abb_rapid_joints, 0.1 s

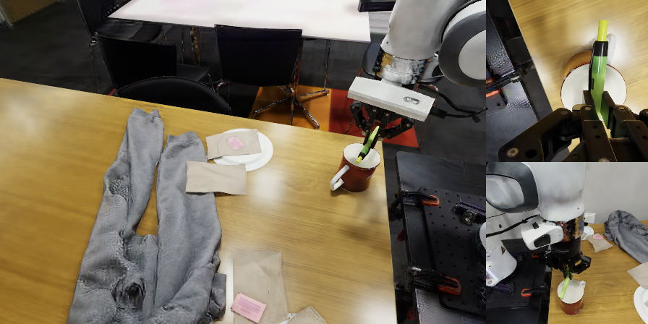R joints 5 -18 -34 -164 -17 147 96, 316 -143 156, -1 3 -100, 94 -35 -1, 14. Camera 475 416 605, 17 -68 -72, -97 -24 0
MoveAbsJ [5.0,-17.9,-33.7,-164.3,-16.6,147.1,96.2], vmax, fine, tool0;
g_MoveTo 13.9;

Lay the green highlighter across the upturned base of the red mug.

MoveAbsJ [5.3,-12.2,-36.2,-163.7,-16.7,152.3,93.4], vmax, fine, tool0;
g_MoveTo 0.5;
